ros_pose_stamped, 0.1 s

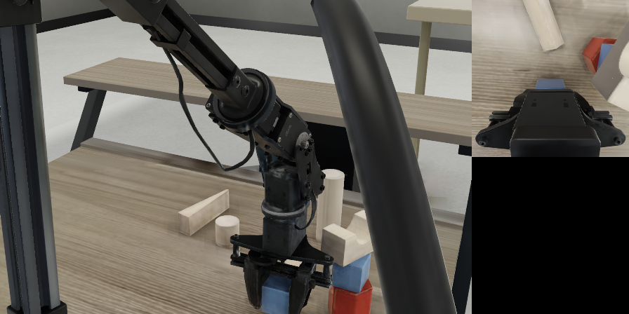R 245 -49 34, -2 0 -100, 6 -100 0, 29. Camera -190 -231 378, 82 43 -39, 46 -89 0
pose: {position: {x: 0.2446, y: -0.0494, z: 0.0337}, orientation: {x: 1.000, y: 0.028, z: -0.009, w: 0.002}}
gripper: {position: 0.0286}

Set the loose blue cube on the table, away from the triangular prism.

pose: {position: {x: 0.2458, y: -0.0481, z: 0.0355}, orientation: {x: 0.999, y: 0.033, z: 0.005, w: 0.006}}
gripper: {position: 0.0000}
